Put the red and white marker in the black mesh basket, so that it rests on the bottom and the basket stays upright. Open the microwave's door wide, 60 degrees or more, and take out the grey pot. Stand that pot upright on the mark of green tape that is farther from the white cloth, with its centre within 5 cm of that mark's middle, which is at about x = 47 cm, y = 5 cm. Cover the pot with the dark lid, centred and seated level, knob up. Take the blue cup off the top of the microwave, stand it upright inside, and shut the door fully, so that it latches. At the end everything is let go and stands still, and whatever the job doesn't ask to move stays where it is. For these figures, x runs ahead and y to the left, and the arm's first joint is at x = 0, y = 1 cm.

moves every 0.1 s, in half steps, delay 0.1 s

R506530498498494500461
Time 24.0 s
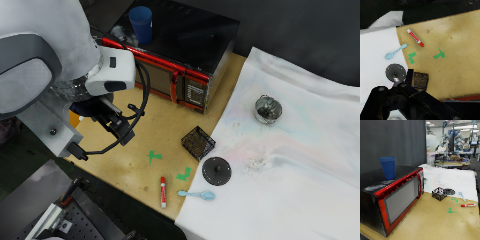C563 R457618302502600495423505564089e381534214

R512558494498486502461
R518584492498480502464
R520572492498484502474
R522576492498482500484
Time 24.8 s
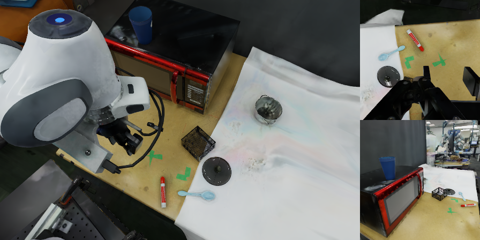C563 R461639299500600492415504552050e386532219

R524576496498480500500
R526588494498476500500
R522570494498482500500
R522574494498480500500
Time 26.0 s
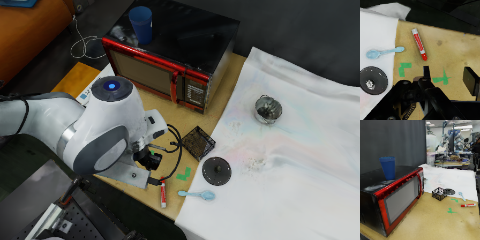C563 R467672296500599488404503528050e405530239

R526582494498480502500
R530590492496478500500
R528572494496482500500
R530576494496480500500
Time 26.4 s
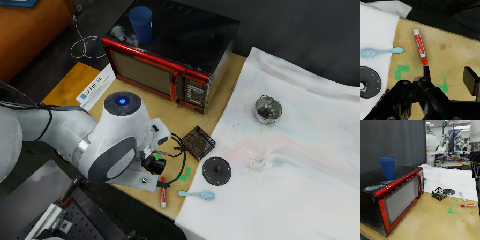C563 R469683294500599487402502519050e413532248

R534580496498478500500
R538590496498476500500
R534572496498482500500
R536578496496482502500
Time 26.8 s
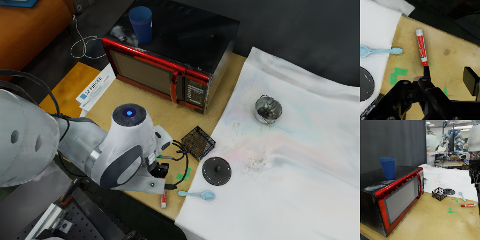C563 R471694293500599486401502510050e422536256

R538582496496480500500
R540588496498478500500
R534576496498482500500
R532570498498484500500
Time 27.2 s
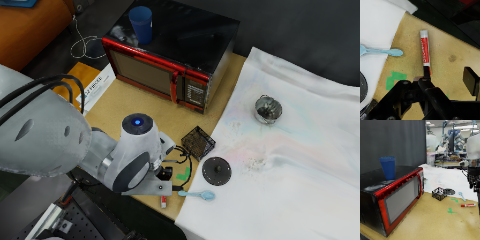C563 R473704292501599484400501502050e429541264

R530560500498484500500
R530552500500486500500
R528544500500488500500
R526538500500488500500
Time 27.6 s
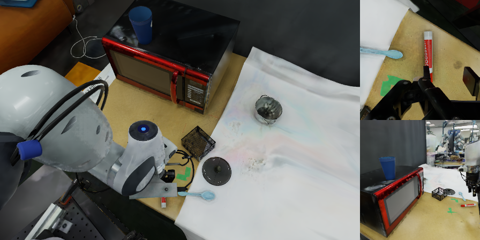C563 R475713291500598483400500496050e436547270

R524532500500490498500
R522526502502490498500
R522524502502492498500
R520522502500492498500
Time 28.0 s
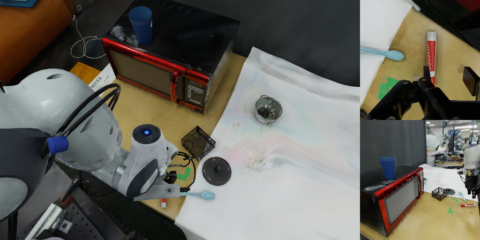C563 R476717291500598482400499493050e439550273

R520522502500492498500
R520516502500494498500
R518510502502494498500
R516506504
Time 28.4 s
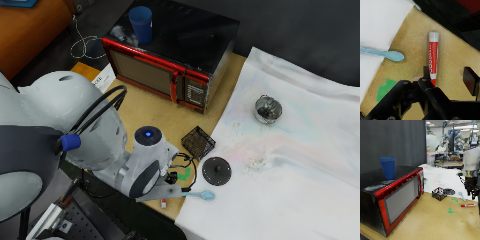C563 R476719291501598482400499491050e440553275

R514502504
R514500502
R514500502
R512500502
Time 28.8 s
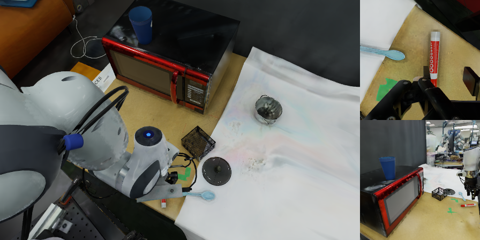C563 R477720291501598482401499490050e441553275

R508502500
R504502500
hold
hold
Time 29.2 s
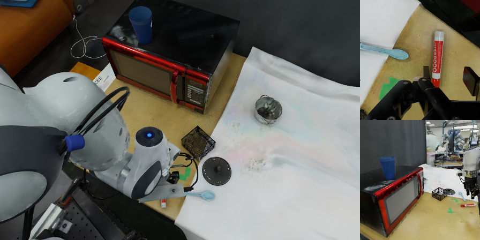C563 R478720291502598483401500489050e441553275

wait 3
R500526500
R502552498500504500500
R502550498
R502562496
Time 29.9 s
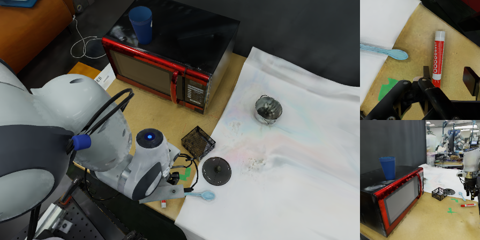C563 R478723291502599483401500489050e443556276

R504562498498506500500
R504560500498508500500
R504544502500508498500
R504538504500508498500
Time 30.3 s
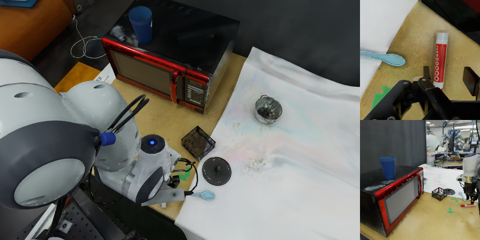C563 R478732290501598483401499489050e447563281

R504532502500506498500
R504528502500506498500
R504526502500506498500
R502524502500508498500
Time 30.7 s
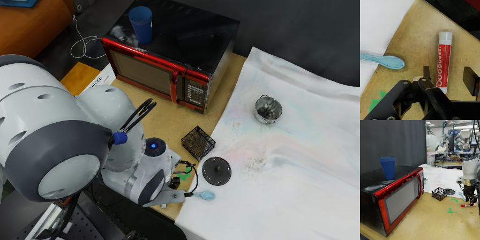C563 R479736290501599483401499489050e449567283

R502524502498508498500
R502522502498508498500
R502520502498506498500
R502514502500506498500
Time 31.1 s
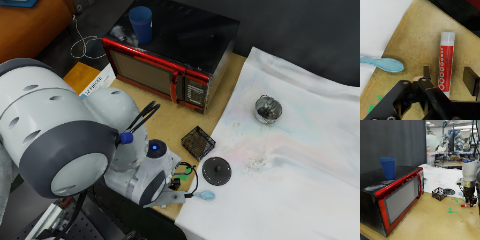C563 R479739290501598483400499490050e450570284

R500508502500506498500
R500504502500506498500
R500500502500506498500
R500500502500506498500
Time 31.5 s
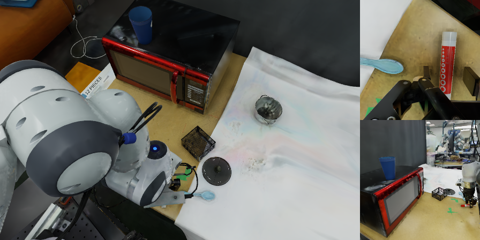C563 R479740290501599483400499490050e450571284

R500500502500506498460
R500500502498506498460
R500500502498504500460
R500500502498502500463
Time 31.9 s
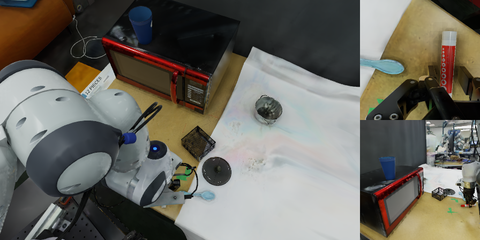C563 R479740290501599483400500492032e450571285

R498500500498500500473
R498500498498500500483
R498500498498500500485
R498500498498500500485
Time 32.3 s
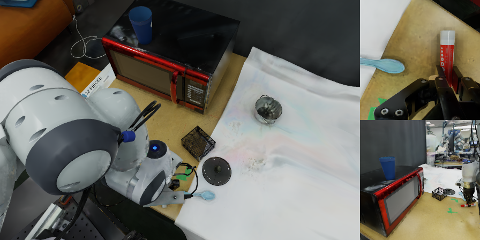C563 R479740290502599483400500493016e450571285

R498500498498500502485
hold
hold
hold
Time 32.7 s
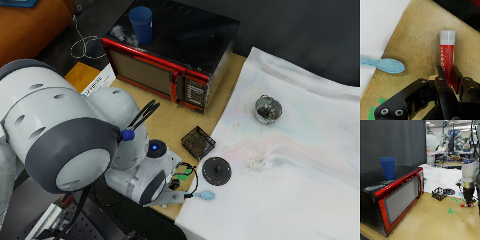C563 R479740290502598482400500493016e450571285

hold
hold
hold
hold
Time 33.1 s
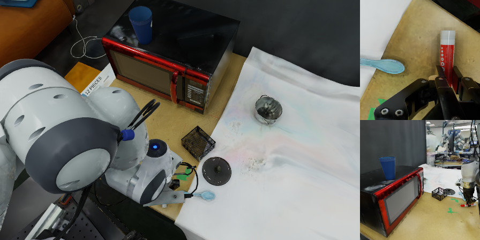C563 R479740290501598482400500493016e450571285

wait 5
R498452500
R498404500
R506362514506500500490
R514330526512500500490
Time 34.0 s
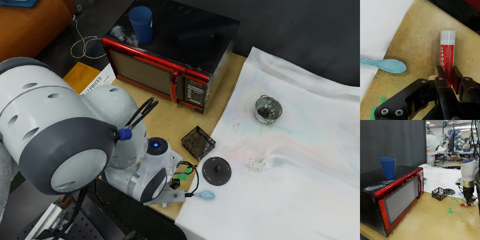C563 R480737291501598481400500493016e448568283

R508358520512500500490
R522374536518500502490
R536392558524500502490
R546422574528500502490
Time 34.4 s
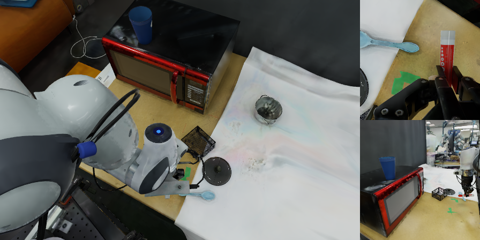C563 R484719297501599487400500495016e444554273

R556444578528498502490
R558464576526498502490
R546480556520498500490
R548490560520498500490
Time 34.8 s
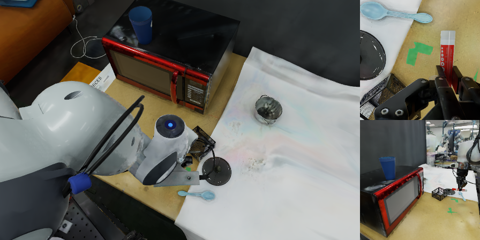C563 R492710309500600501400500497016e447551265

R550498568522498500490
R559502582526500500490
R552502566522500500490
R558504568522500498490
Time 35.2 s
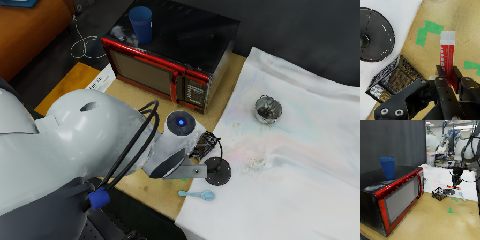C563 R497709319499599510400499498016e451554262

R562504574524500498490
R565502582526500498490
R558502570524498498490
R554504562522498496490
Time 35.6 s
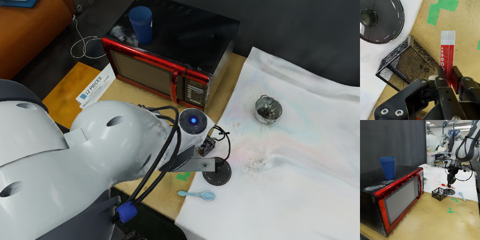C563 R504709328498598519400498499016e457558261

R550504554520500496490
R546502550520500496490
R542500546518500496490
R538500540516498494490
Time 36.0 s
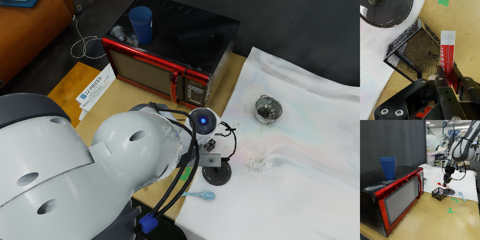C563 R508709335497597526400497500016e461563259

R534500532514498494490
R530498528512498494490
R530498526512498494490
R530496526512500494490
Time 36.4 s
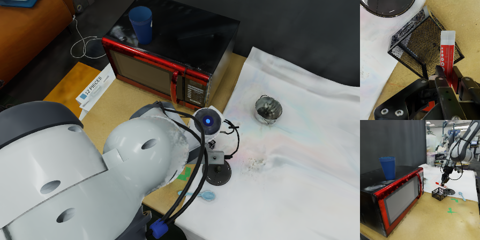C563 R511710338497596529400497500016e464566258

R530496524512500494490
R526496520510498494490
R522496514508498494490
R518496510508498494490
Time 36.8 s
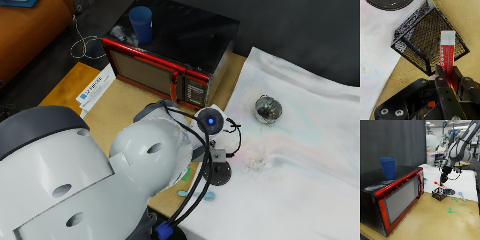C563 R512710341497595531400497500016e465567258

R516496506506498494490
R516496506506498494490
R516496504506498494490
R514496504506498494490
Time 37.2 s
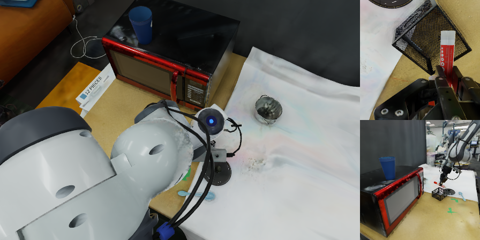C563 R513710341498595532400498500016e465568258

R508498502
hold
hold
hold
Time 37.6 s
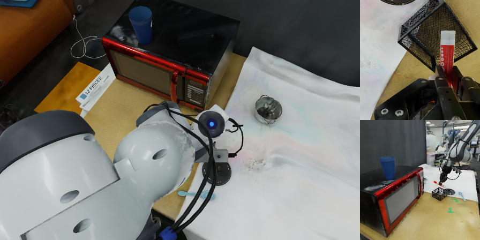C563 R515709342500594534400500499016e466568257

hold
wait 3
R502530498
R506558500
R510572502
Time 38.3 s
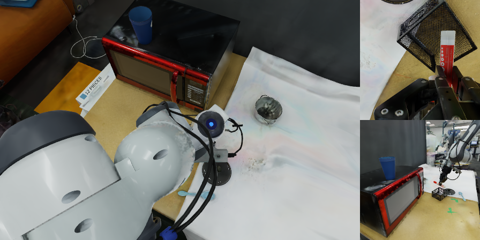C563 R514711342499594535400499499016e467570258

R514582502
R516578504
R516568506
R514548506
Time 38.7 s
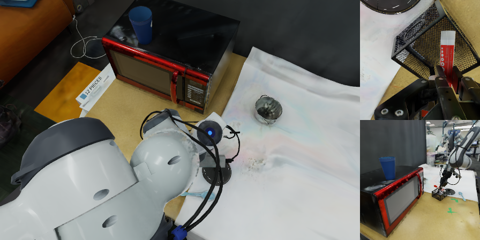C563 R514720341499594535400498500016e470576259

R514538506
R514532504496496496490
R514530502496496496490
R512530502496496496490
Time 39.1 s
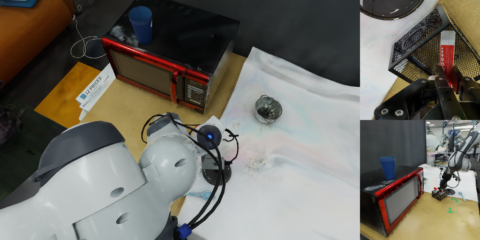C563 R514726341498594535400498500016e472581260

R512530502
R512530500
R512530500
R512524500
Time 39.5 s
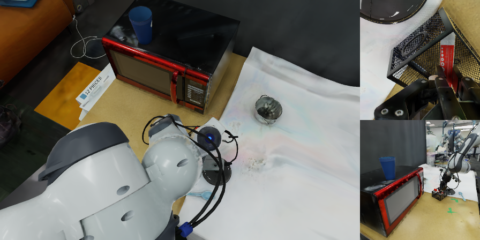C563 R514729341498594535400498500016e472583260

R512518502
R510512502
R510510504
R510508502
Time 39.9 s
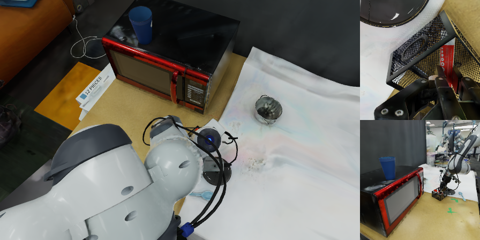C563 R514730341498594535400498500016e473584261

R510508502
R508508502
R506506502
R502502502
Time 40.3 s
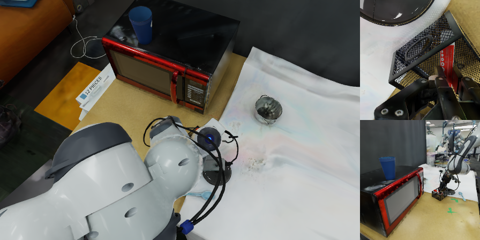C563 R516731341499594534400500498016e473585262

hold
hold
hold
hold
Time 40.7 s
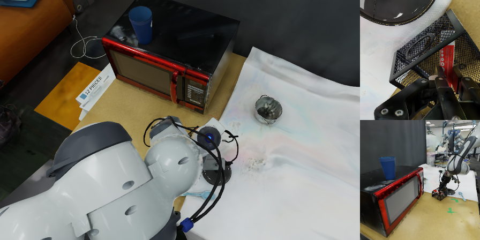C563 R516732341500594534400500499016e473585262

hold
R498500498500500502537
R500500500500500502537
R500500500500500502536
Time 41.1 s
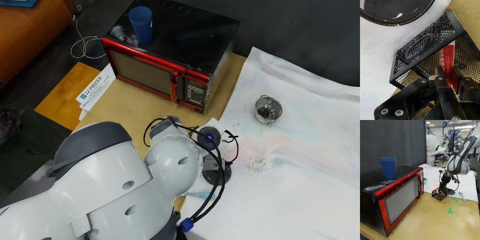C563 R516732341500594534400500499026e473585262

R498500500500500502526
R498458490500500502517
R498414482500500502508
R492372480498502502500
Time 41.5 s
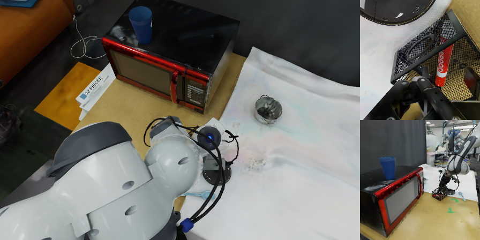C563 R517730342500594534400500499053e471582261

R478344474494504502500
R450342492486512504500
R422352510480518504500
R408384531478522504500
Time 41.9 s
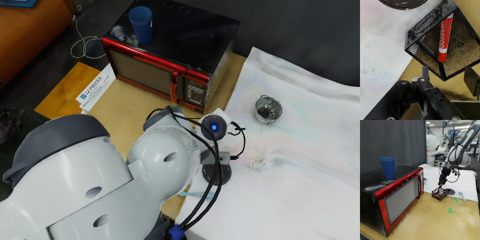C563 R516710343501595532400500504053e465570261

R404412541478526504500
R412434541478528502500
R422446540484528502500
R428450540490528502500
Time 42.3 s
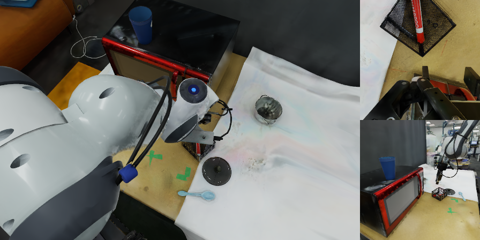C563 R504699353504597522401500516053e452559270

R432452538494528502500
R434452538500528500500
R432452540504528500500
R432452542508528498500
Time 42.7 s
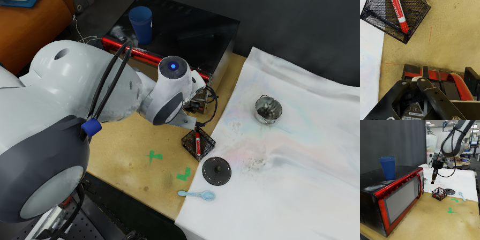C563 R495694362507598521404501528053e443556276

R438454552512528498500
R446458560514526496500
R458466550514522496500
R480478550510516498500
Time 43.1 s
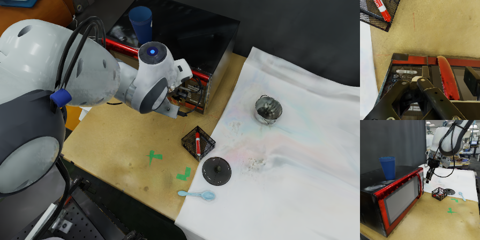C563 R487689372511596525408500540053e436554280

R498486546508512498500
R514492546506508500500
R514498538504506500500
R514508534
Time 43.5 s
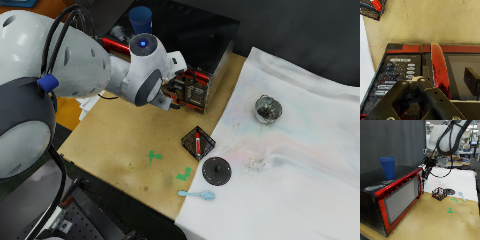C563 R487686378514595528410501543053e434554282

R512514530
R510514528
R510512526
R508510524
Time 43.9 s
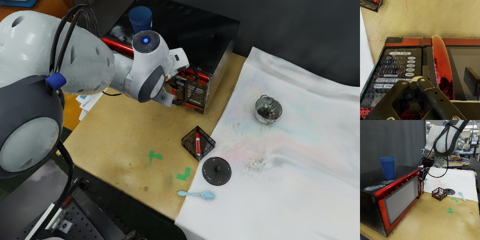C563 R488686382514595528410501544053e434556284

R508510524
R506510522
R506510520
R502508514
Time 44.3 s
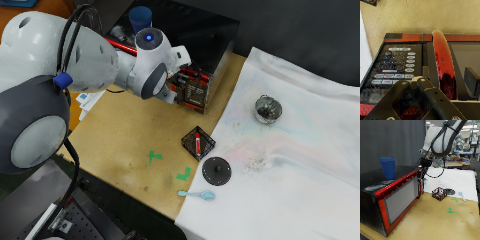C563 R490687385514595528410501544053e435559286

R500508510
R498506506
R498506504
R498506502
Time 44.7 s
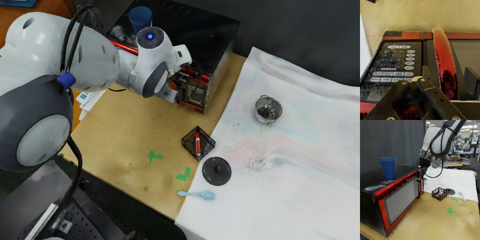C563 R490687386514595528410501544053e435559287

R496506502
R496504502
R498504502
hold
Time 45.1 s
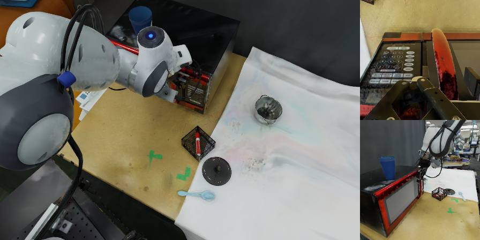C563 R490688386514595527411500545053e435560287

hold
hold
hold
hold
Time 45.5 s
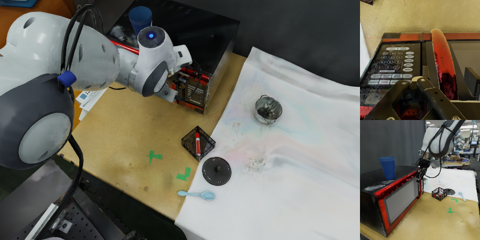C563 R490688386513595527411500545053e435560287

hold
hold
R500502500500500500460
R502504502500500500460
